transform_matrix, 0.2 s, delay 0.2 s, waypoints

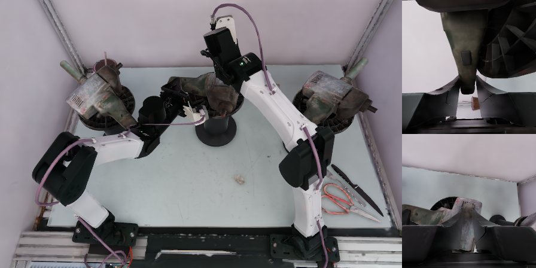R 462 -54 308, 86 1 -51, 11 -98 16, 24. L 431 99 238, 88 -46 -6, -13 -12 -98, 39. Camera -192 -49 967, 52 8 -85, 8 -100 -4
right matrix: 0.503 0.111 0.857 0.462 0.195 -0.981 0.012 -0.054 0.842 0.161 -0.515 0.308; gripper: 0.024
left matrix: -0.447 -0.130 0.885 0.431 -0.879 -0.120 -0.462 0.099 0.167 -0.984 -0.060 0.238; gripper: 0.039

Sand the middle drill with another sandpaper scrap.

right matrix: 0.532 0.124 0.837 0.435 0.225 -0.974 0.002 -0.051 0.816 0.187 -0.547 0.297; gripper: 0.000
left matrix: -0.445 -0.126 0.887 0.431 -0.880 -0.123 -0.459 0.099 0.167 -0.984 -0.056 0.238; gripper: 0.000
